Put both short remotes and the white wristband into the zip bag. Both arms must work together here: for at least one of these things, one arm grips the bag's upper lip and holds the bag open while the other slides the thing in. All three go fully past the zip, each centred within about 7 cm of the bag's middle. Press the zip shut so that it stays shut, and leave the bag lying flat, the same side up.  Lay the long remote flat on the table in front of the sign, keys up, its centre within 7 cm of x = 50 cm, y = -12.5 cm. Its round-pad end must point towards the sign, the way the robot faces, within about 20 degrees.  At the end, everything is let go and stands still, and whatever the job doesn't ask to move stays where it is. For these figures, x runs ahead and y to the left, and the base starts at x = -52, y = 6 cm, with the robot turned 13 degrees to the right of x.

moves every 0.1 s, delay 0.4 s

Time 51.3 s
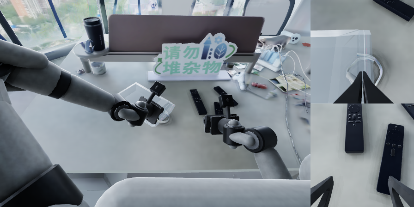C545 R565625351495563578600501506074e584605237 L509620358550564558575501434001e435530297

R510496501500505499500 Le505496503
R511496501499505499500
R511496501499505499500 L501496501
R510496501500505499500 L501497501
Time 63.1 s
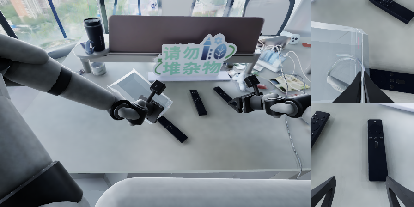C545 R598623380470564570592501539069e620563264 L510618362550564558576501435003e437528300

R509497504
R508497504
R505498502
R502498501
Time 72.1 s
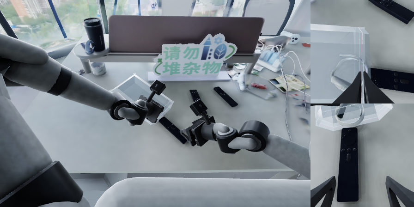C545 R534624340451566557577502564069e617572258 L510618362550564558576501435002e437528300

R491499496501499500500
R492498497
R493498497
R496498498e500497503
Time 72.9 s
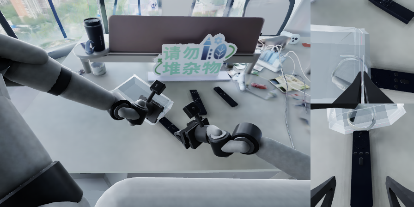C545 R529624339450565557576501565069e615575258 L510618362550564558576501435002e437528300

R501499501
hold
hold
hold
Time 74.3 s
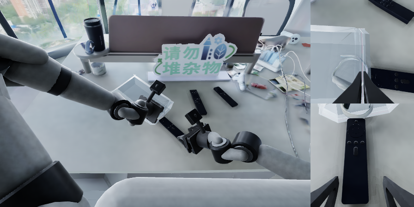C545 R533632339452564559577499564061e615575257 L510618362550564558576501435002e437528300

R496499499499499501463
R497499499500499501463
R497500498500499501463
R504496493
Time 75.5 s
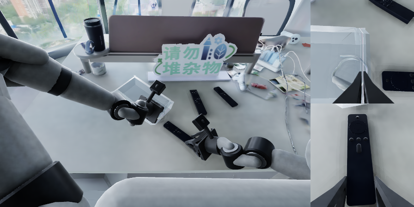C545 R539632334447565554572500570037e621564255 L510619362550564558576501435002e437528300

R510496501 L500505500
R508496501500498500490e501483505 L500504500
R504496502e500485506 L499506499
R503496504 L499508500
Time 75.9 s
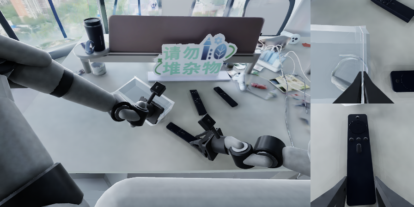C545 R542631332444565551568501573037e623556257 L510620362550564558576501434002e437529301

R501495504 L499508499
R500497502 L499506499
R500498501 L499503499
R500498501 L499502500
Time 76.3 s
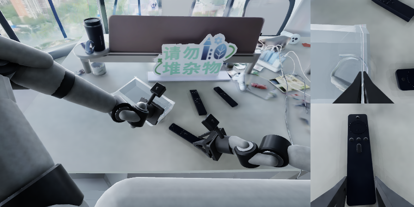C545 R545631333443566550566501575037e623551258 L510622362550564559575501434002e437530301

R500498501 L499502500
L499502500
hold
hold
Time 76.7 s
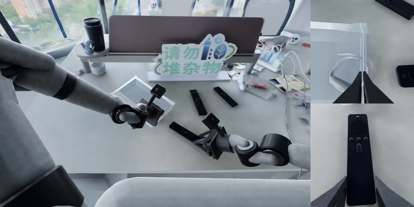C545 R545630333443565550566501575037e623551258 L510623362550564558575501434002e438531301

hold
hold
hold
L500503500
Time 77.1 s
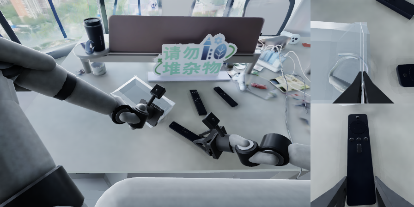C545 R545630333443565550566501575037e623551258 L510623362550564558575501434002e438531302

L500506500
L499505499500500500525
L499502499500500500525
L500500500500500500518
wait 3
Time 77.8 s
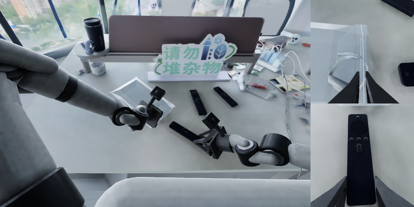C545 R545630333443565550566501575037e623551258 L510625361550564558575501434023e438532302

hold
L499490498
L497481495
L495475495
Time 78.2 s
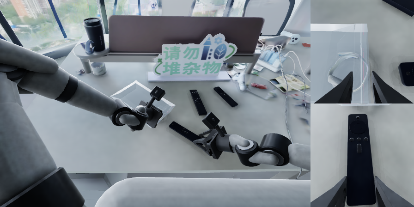C545 R545630333443565550566501575037e623551258 L510625362550564558575501434025e438532302

L492474499
L494484500
L496493501
L497499501
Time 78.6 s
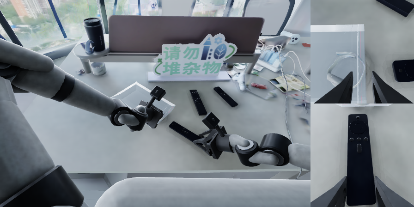C545 R545630333443565550566501575037e623551258 L510621359551564558574501433025e436530300

L498499500
L498499500
L498499500
L498499500
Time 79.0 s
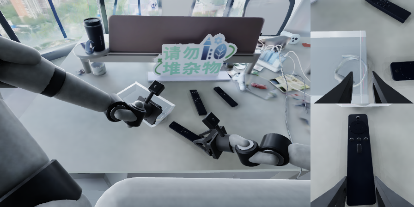C545 R545630333443565550566501575037e623551258 L509617359551564558575501434025e435527298

L499499501
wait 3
L500498501
hold
R495500505500501499490 L500505504
R490500509 L500512508500499500500
R491499508 L501511506
R493499508500502499490 L504509499
R495500508500503498490 L504505501
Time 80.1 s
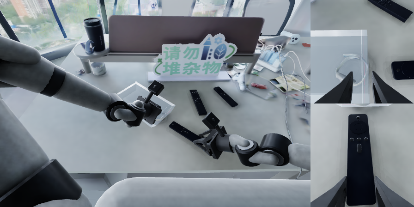C545 R545630333443566550566501575037e623552258 L508617360550564559575501434025e435527299

R493499508e495503510 L503505501500500499500
R495499507e496498510 L503504500
R498498508500501499490 L504506499
R497496508 L504507500
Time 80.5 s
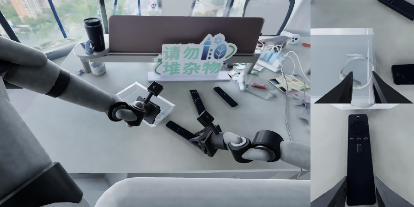C545 R541631335444566550567501574037e622555260 L507620362548564559576502435025e436529300

R496499505500502499490 L504508500
R499500504 L504506500
R499499502 L504503499500500499474
L504500499500500499474
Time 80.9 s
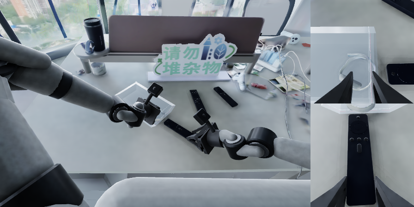C545 R539631338444566550567501574037e620557262 L507623363548565560577502436025e437530301

L504500499500501499488
L504499499
L504499499
L503499499
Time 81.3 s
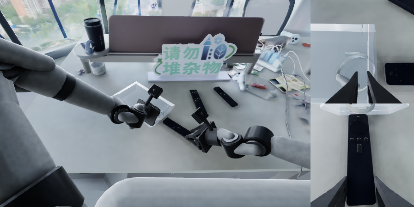C545 R538631338445567550568501573037e620558263 L507625363548565560577502436001e438532301

L502498499
L501497499
L501497499
Re500494503 L501497500
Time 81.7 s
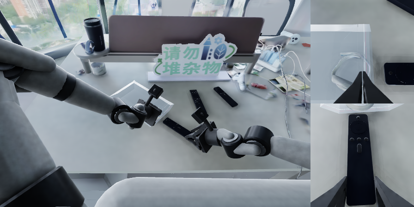C545 R538631339446567551569501573037e620558263 L508624363548564560577502436001e438532302

Re500494503 L501498501
L500498501
hold
hold
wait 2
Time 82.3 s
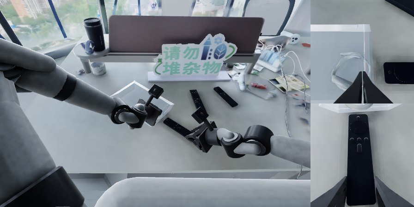C545 R539631339446568551569500573037e620557264 L508624363548564559577502436001e438532302

hold
hold
hold
hold
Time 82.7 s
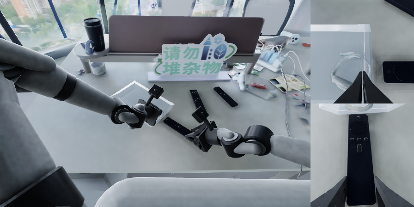C545 R539630339446567551569500572037e620557264 L508624363549564559577501436001e438532302

R500498500 L500502500
R500497500 L500505500
R498497502 L500504499
R496499503 L500502499
R495499503
R496500503
R496500505
R496500504e497499507
R496500504e497499507
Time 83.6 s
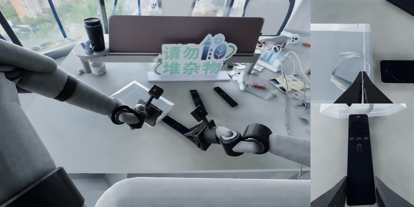C545 R537630340446566551569500572037e619558265 L508625363548564559577501436001e438532302

R495498506
R495498505
R496499505
R497500505
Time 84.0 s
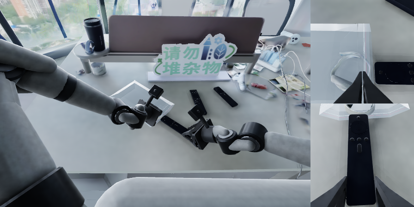C545 R535631341446567551569501572037e618559266 L508625363549564559577501436001e438532302

R496498505
R496498506
R496499506
R497499505
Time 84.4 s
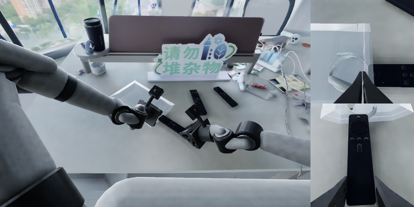C545 R533631342446567551569501573037e617561268 L509625363549564559577501436001e438532302

R496499505
R496499506
R497499506
R496499506
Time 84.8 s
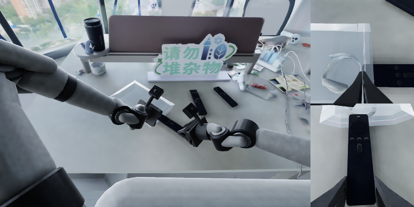C545 R530630344445567551569501573037e615563269 L509625363549564559577501436001e438532302

R496500506
R496499506
R498498505
R499499505
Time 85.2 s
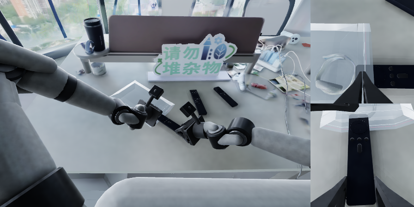C545 R529631346445567551569501573037e614565271 L509625363549564559577501436001e438532302

R500499504
R501499503e499505498
R502499502e500504498
hold
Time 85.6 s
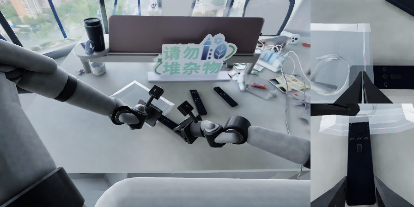C545 R527631347445567550569502573037e613566272 L509625363549564559577501436001e438532302

R499499498
R499499498
hold
hold
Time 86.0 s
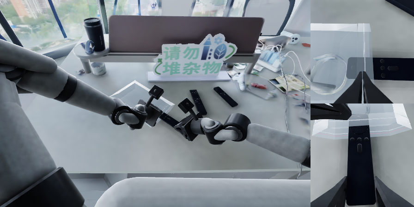C545 R528630349447567552570500572037e612567272 L509625363549564559577501436001e438532302

hold
hold
hold
R492500506 L500498500
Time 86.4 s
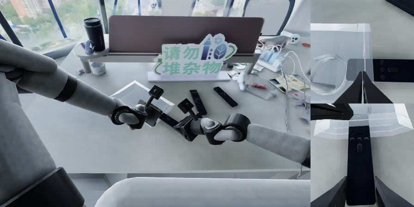C545 R528630349447567552570500572037e612568272 L509625363549564559577501436001e438532302

R484501511 L500496500
R479500515 L500494501
R480499515 L499494501
R480497516 L499494500
R480498516e479521508 L499493501
R488494510502500501490e489517499 L499493501
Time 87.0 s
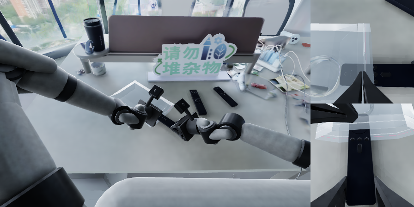C545 R523631350446567551569501572037e609571274 L509625363549564559577501436001e438532302

R495490502503500504490 L499493501
R499492497502500504490 L499494501
R501491500503501504490 L500494501
R495492506503500503490 L500494501
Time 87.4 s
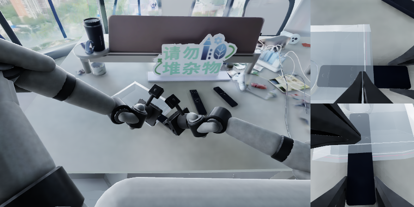C545 R516629358446566553569499572036e603576277 L509624363549564559576501436001e437531301

R491496511e489513500 L500493501
R489502512503500503490e486518498 L500493502
R488506508503501505490 L500492501
R492510505503501505490 L500493501
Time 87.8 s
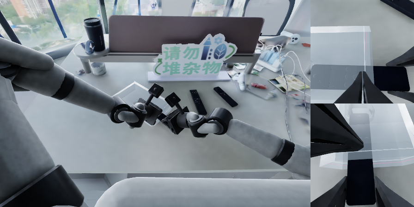C545 R515627356443562554569500573036e603579276 L508623363549564559576501436001e437531301

R493508505503500505490 L500493501
R495504502502500503514 L500495501
R498501501501500501514 L500496501
R499499501500500500512 L500496501
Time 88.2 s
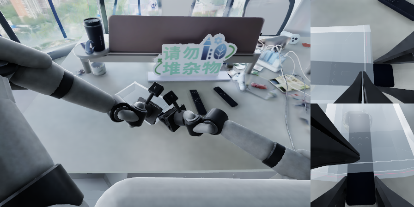C545 R512628360442558557569499572036e600583275 L508621363549564559577501436001e437530301

R499498500 L500496501
R498499500e498503497 L501497501
Re498504497 L501498500
R498499499
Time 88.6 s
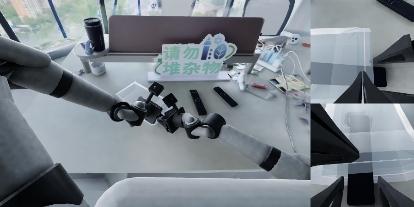C545 R511631361440555558569499572048e598585274 L508621363549564559577501436001e437529301

R513497492 L500497500
R525495483 L500496500
R529499482 L500496500
R528502482 L500496500
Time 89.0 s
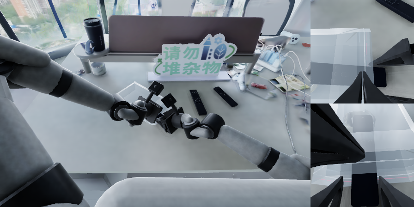C545 R510631360440555558569500572048e599585273 L508620363548564559577501436001e437529300

R527498482 L500495500
R531497490500502500500e519485483 L501496500
R533500498499503499500e516486487 L501498500
R532500505498504499505
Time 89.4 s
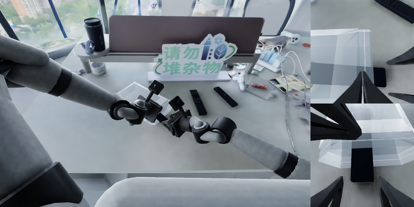C545 R518629354439555557568500573048e606581268 L508619363548564559577501436001e436528300

R532498510498505499505
R533496515499505499500
R533497514499504499500
R535499515498505499500
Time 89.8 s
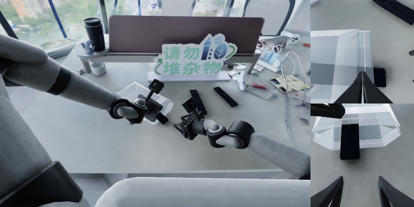C545 R529628352442555559571500570049e612576263 L508618363548564560577501436001e436528300

R535499515498505499500
R534498515499505499506
R534497515499505499506
R534497515499505499500
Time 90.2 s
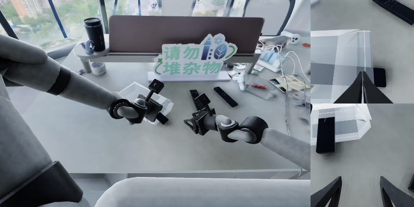C545 R544627358447557562576501565053e616570262 L508618363548564559577501436001e436528300

R534496515499505499500
R534496516499505499500
R534496516499505499500
R534496516499505499507
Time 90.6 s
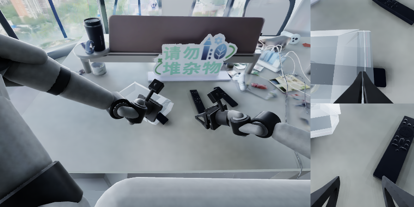C545 R555626363451559564580501560058e618566262 L508618363548564559577501436001e436528300

R534496516499505499507
R534496515499505499500
R534495515499505499500
R534496515498505499500
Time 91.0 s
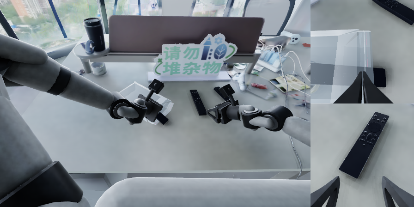C545 R571625370457561567585501553061e620562263 L508618363548564559577501436001e436528300

R534496515498505499500
R529496514499504499505
R523497512499504500505
R519498510499503500500
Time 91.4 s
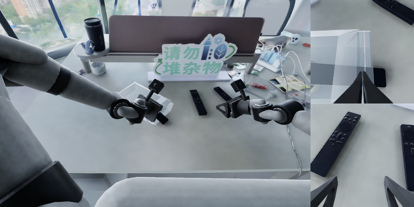C545 R585624376463563569588500547064e620561265 L508618363548564559577501436001e436528300

R510498506
R509498505499501500500
R510499505499501500500
R512498505500502499500
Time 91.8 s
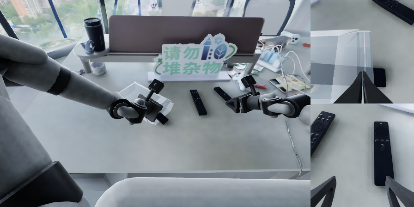C545 R595623381468564570591501542068e620560267 L508618363548564559577501436001e436528300

R509498504
R507499504
R508499504499501499500
R507498504
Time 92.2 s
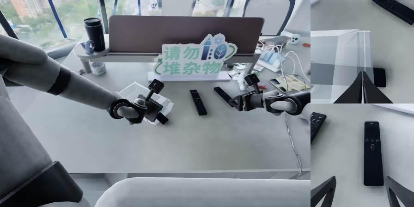C545 R599622383469564570592501540068e619560268 L508618363548564559577501436001e436528300

R507498504500501500500
R505499502
R502500501
hold
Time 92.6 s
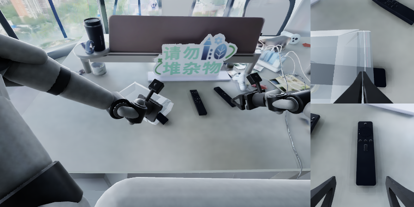C545 R602622384470565570592500539068e619560268 L508618363548564559577501436001e436528300

hold
hold
hold
hold
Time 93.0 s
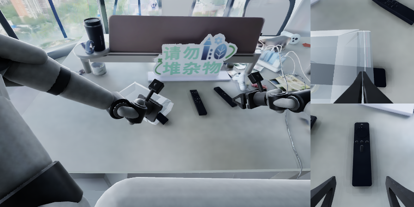C545 R603622385470565570592500538068e619560269 L508618363548564559577501436001e436528300

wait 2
R497508507500501500493
R494516515500501500493
R491520512500500501495
R490520506
R495517502
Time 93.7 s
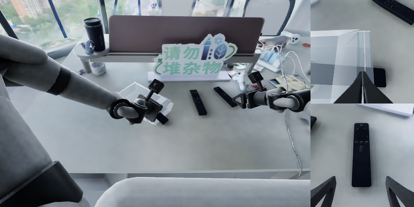C545 R604623386472565571593499537066e617562270 L508618363549564559577501436001e436528300

R497513501
R496510500
R497510499
R497505500500499500460
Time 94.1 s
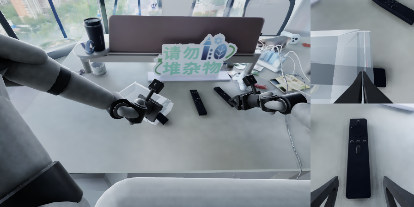C545 R602631389472565571593500537061e614567273 L508618363549564559577501436001e436528300

R497502500500499500460
R497501499500499500460
R497501499500499500464
R498500499500499500464
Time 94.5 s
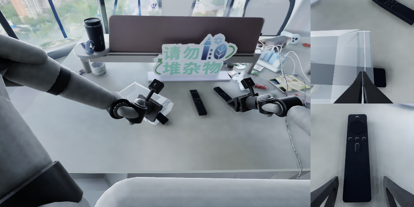C545 R602633390472565571593499537046e612569274 L508618363549564559577501436001e436528300

R498501499500500501464
R498487499
R499473500
R499466495
